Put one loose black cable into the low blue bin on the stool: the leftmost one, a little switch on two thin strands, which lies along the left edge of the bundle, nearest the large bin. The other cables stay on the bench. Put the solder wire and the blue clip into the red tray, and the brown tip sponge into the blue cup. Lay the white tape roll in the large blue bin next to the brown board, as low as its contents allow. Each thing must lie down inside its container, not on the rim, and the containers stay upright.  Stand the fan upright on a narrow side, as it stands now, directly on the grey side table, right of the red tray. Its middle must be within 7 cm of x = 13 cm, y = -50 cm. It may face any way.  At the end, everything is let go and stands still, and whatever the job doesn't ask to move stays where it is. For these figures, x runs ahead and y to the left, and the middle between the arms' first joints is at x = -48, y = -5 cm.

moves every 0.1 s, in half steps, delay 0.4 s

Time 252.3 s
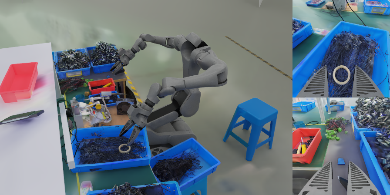C534 R430766735428564474466499594049e558733792 L474757517444575464446501584081e599658552

R488514498
R476528495
R470530493
R467524492
R479512494
R488500498
R494498498
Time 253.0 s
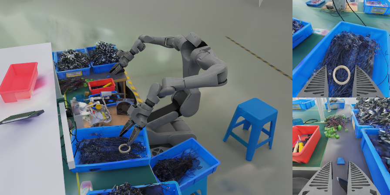C534 R428771734429565474466499594049e556733792 L474757517444575464446501584081e599658552

R496500499
R496502499
R498504499
R500504500500500500495
R500502500501500498495
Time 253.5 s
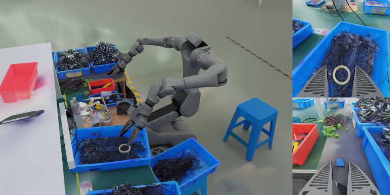C534 R425774734428565474466499594049e555733792 L474757517444575464446501584081e599658552

R500502500501500498492
R500502500501502498492
R501502503500502500492
R502502501500500500492
R503502499500500500492
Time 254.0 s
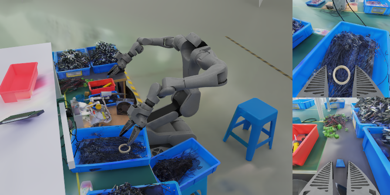C534 R424774733428564474465499594043e555733792 L474757517444575464446501584081e599658552

R503502499500500500492
R503502499500500500492
R503502499501500498492
R501502498501500498495
R501502498500500500495
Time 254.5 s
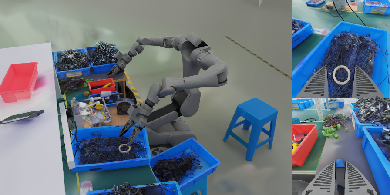C534 R424774734428564475466499594027e555733792 L474757517444575464446501584081e599658552

R501482498500500500506
R500462500
R498446499
R496440499
R496460499
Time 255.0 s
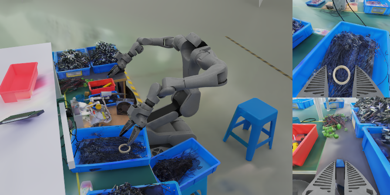C534 R424774734428565475466499594026e554732792 L474757517444575464446501584081e599658552

R494480500
R496492499
R496492499
R496492499
R496490499
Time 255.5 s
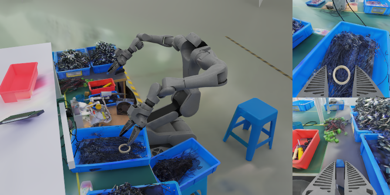C534 R425766734428565475466499594026e551730792 L474757517444575464446501584081e599658552

R496492499
R497494501
hold
hold
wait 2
R509486476495500509500
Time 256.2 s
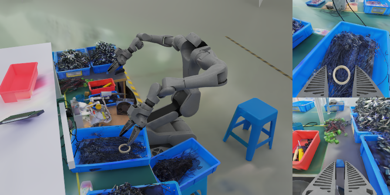C534 R424765733428565475466499594026e552731792 L474757517444575464446501584081e599658552

R521470450489502517500
R527466439486502520500
R520486463491502512500
R512488462492502510500
R509480446491502514500
R512470432488502515500
R505476457492502510500
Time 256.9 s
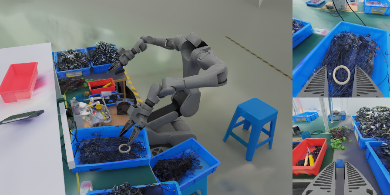C534 R427759725421555471467501594026e557736790 L474757517444575464446501584081e599658552

R495478456493500508500
R489480443491500507500
R488472429491500507500
R489474455493502506500
R484480451495500502500
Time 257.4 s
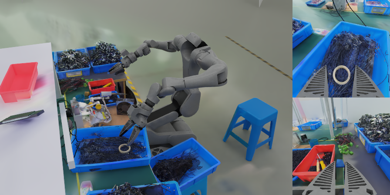C534 R430755713417546469468506594026e560741788 L474757517444575464446501584081e599658552

R478490439
R468480431496500500500
R473476458
R463488467503498499500
R458516459508498490500
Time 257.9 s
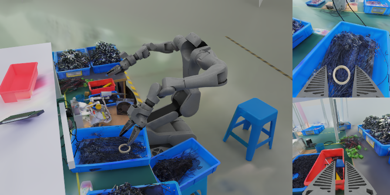C534 R428753699416543466468511594026e553742785 L474757517444575464446501584081e599658552

R460494477508500496500
R451480482507500498500
R455514473510498489500
R442510479516498487500
R436500483517496489500
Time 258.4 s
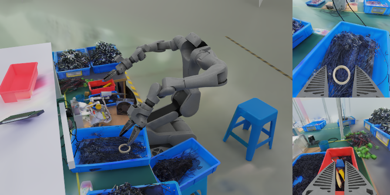C534 R422756686419548466467511594026e535738781 L474757517444575464446501584081e599658552

R437510481517496489500
R439524480516496487500e426482434
R459514483510498491500e449478460
R467504490
R479526492
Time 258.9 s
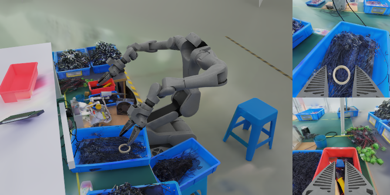C534 R411764682427562471465503594026e517734771 L474757517444575464446501584081e599658552

R489526494500500500514
R499514497500500500510
R502508501500500500506
R502510501
R502508501
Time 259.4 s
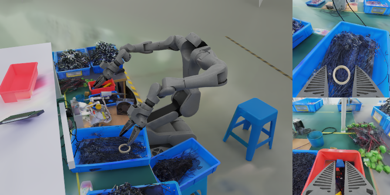C534 R403769679431567474464499593027e508733763 L474757517444575464446501584081e599658552

R502506501
R506472502
R508438503
R502408505
R502404505e472432517
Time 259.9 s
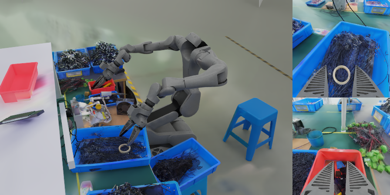C534 R403770678431567474464499593035e508733763 L474757517444575464446501584081e599658552

R499436502e482446519
R486456510
R495484502
R500496500
R501496498
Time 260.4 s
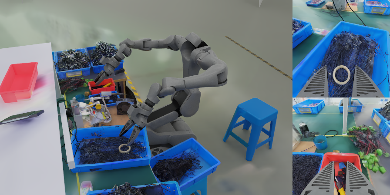C534 R406758678432568474463499593035e505726764 L474757517444575464446501584081e599658552

R501496498
hold
hold
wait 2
R486500480500492489516
R475502459501482481515
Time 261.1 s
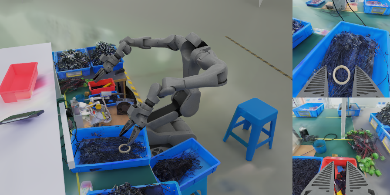C534 R405754679431567474464499593035e504723764 L474757517444575464446501584081e599658552

R476490466498486489509
R476490472502492490500e464458463
R473502475507496488500e459450455
R467480473504496489500
R476478474503496492500
R484494479505498493500
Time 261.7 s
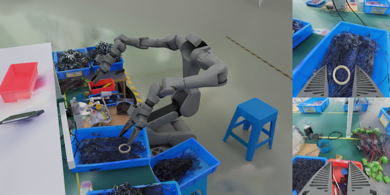C534 R402756674440574469457502590048e498720757 L474757517444575464446501584081e599658552

R487500484507500494500e479458471
R487500489507500494500e482454479
R484478492
R488484491501502498500
R495502492504500495500
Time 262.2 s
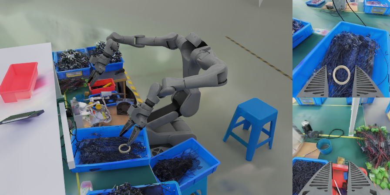C534 R397758669448581472455502589048e490711746 L474757517444575464446501584081e599658552

R493502491504500495500e490464481
R490500492504500495500e490460486
R484482492503502499500
R491484490
R500498496
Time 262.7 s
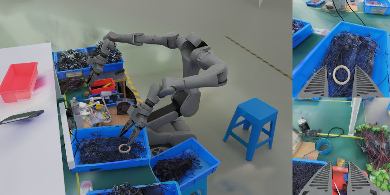C534 R395758668452584476456500590048e487705741 L474757517444575464446501584081e599658552

hold
hold
hold
hold
hold
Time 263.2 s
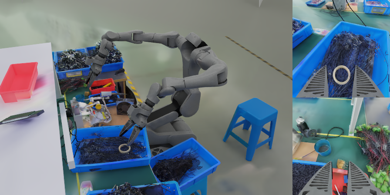C534 R393757666452585478456499590048e486700738 L474757517444575464446501584081e599658552

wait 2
R488520498501506496507
R475538497502514494507
R470548493503518492500
R469548493503518492500
R480540491503510492500e498486437
R489530490500506494500e499484451
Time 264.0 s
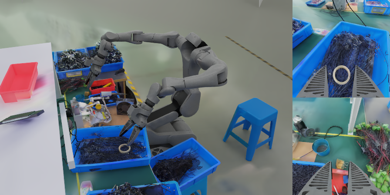C534 R392760667453586480459499591052e486700735 L474757517444575464446501584081e599658552

R489518494500504496500
R492524497502502494500
R501522496502500494500
R503514492501500496500e506492462
R504508489501500498495
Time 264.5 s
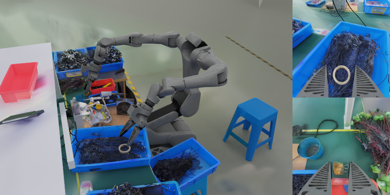C534 R387771666458590487468499595054e485699721 L474757517444575464446501584081e599658552

R505500481500500500495
R504498484500500500494
R502498490498500499494
R501498496498500499495
R499500502500500500494
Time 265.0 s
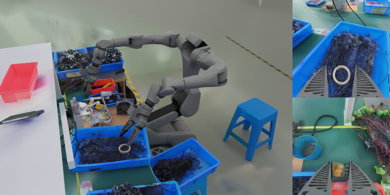C534 R387775666461591489469498595051e486698712 L474757517444575464446501584081e599658552

R500500500500500500494
R500500500500500500494
R500500500500500500494
R500500500500500500494
R500500500500500500494
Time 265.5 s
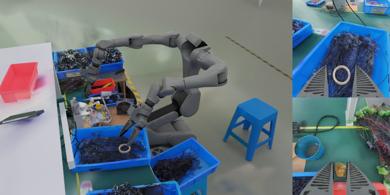C534 R387775664461591488468499595039e487698711 L474757517444575464446501584081e599658552

R500500500500500500494
R500500500500500500494
R500500500500500500494
R500500500500500500495
R500500500500500500495
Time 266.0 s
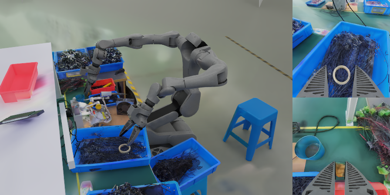C534 R387775664461591488468499595027e487698711 L474757517444575464446501584081e599658552

R500494500500500500507
R498488499
R496474500499500504500e494490521
R496464499e493488530
R493454502
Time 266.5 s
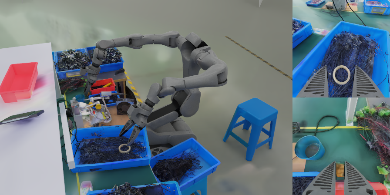C534 R387775664461591488468499595025e486697711 L474757517444575464446501584081e599658552

R490444498498500506500
R493434491496500505500e497474509
R491432497496500505500
R494454498
R499482497
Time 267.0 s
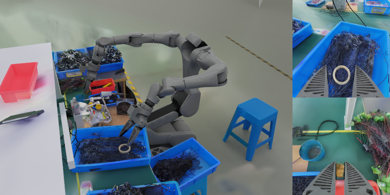C534 R387768665459590488468498595025e486694713 L474757517444575464446501584081e599658552

R501496496
R501498496
R501498496
R501498496
R501498496
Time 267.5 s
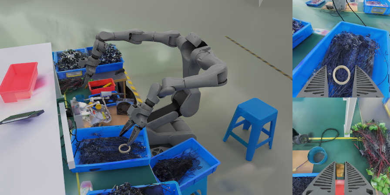C534 R385758664457589487468499595025e485690715 L474757517444575464446501584081e599658552

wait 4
R496500475499500504500
R493500450497500508500
R492504435497498509500
R494510436498498510500
R493508438498500510500
R493508438497500509500
R492512440497498509500
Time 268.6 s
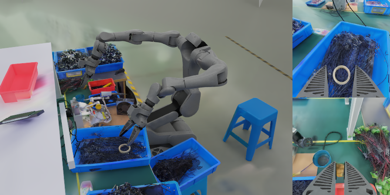C534 R384756658454587485468499595024e486690713 L474757517444575464446501584081e599658552

R490516445498498510500
R496526464500498506500
R499534485
R500538500
R499538502
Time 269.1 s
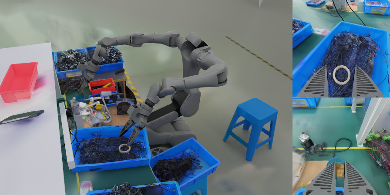C534 R382756643446582482467499595024e487693709 L474757517444575464446501584081e599658552

R499538504
R499538504
R500528504500500500514
R500518504500500500510
R498510506502502501506
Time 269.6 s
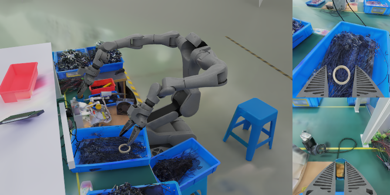C534 R382762639445581481467499594024e487697708 L474757517444575464446501584081e599658552

R499508504
R499508502
R499508504
R504476506
R509442505
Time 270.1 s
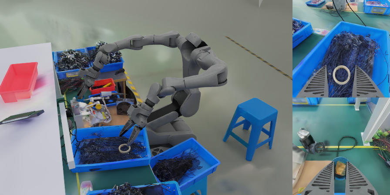C534 R382765639445581481467499594034e487699709 L474757517444575464446501584081e599658552

R510416502
R508410503
R504442501
R500474500
R500492500
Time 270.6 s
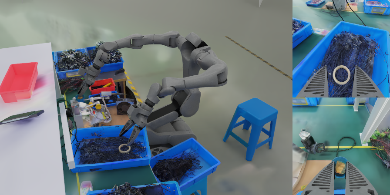C534 R383760640445582482468499595034e487697709 L474757517444575464446501584081e599658552

R501494498
R501494498
R501494498
R500494500
hold
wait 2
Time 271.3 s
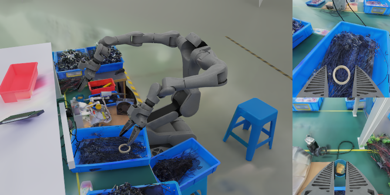C534 R384751640445581482468499595034e486692710 L474757517444575464446501584081e599658552

hold
R497494509499498502500 L502498511500502500495
R493488519 L505494521498506499495
R490484526497498503500 L507494526499506497490
R491480524 L507492526501506498493
R490482526499500504500 L509492529501506498500
R491482524499498504500 L509494529501506498500
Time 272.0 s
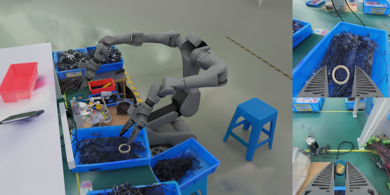C534 R384750641444581482467498594034e486692711 L474756518444575465447501585078e599658552

R488482526 L509494529501506498500
R489482524499498504500 L508494524501506498500
R490482522e498490533 L507494526499506497500
R488482526499498504500 L507494526499506497500
R487476523 L509496529501506498500
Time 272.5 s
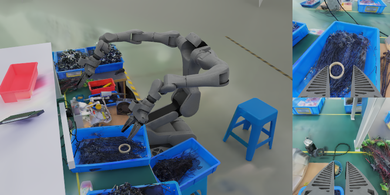C534 R382746647443580480465499594034e485691719 L476754525443576468452501588069e602658552

R489478524498500506500 L510494529501506498500
R490480526498498506500 L510494531501506498500
R487480529 L508494531501506498500
R487482529499498504500 L509494529501506498500
R490482522 L508496524
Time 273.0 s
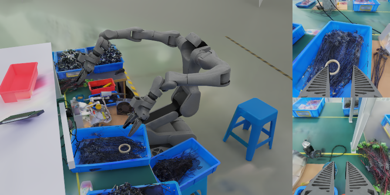C534 R380742652442578478464499593034e485689725 L477752531443576470456502590069e605659552

R492484523499498504500 L507496526501506498500
R491482524 L509496529501506498500e507490505
R490484528499498504500 L508494531501506498500e507490505
R490482528 L502484529500506500500
R490484528499498504500 L505486527500506500500
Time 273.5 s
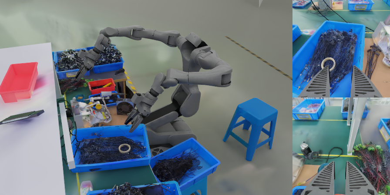C534 R378738658440576476463500593034e485688731 L479750537442577473461503592069e607659552

R490482528 L508490531501506498500
R490482528499498504500 L508492531501506498500
R492484523 L506494524499506497500
R491486524500498504500 L506494525500506500500
R491486524 L507492528500506500500
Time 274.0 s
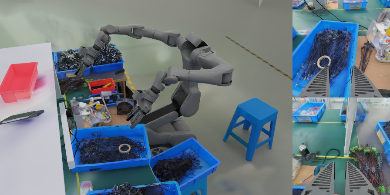C534 R376734664439575474461500592034e485687736 L481749544442578476465503594069e609658553

R491486529499498504500 L509492529501506498500e505490504
R491486529 L509494529501508498500e502486505
R489486530 L507492528498508499500
R490484528499498504500 L507490528498506499500
R489486530 L507492528499506497500
